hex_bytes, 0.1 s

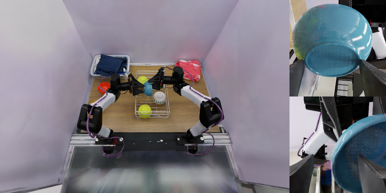R 40 655 475, -99 6 11, 6 100 -4, 57. L -11 703 466, 96 11 24, 11 -99 2, 72. Camera 952, 1 87 49, 100 -1 0

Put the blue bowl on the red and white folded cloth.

804802803800800800593800800800800800800A44
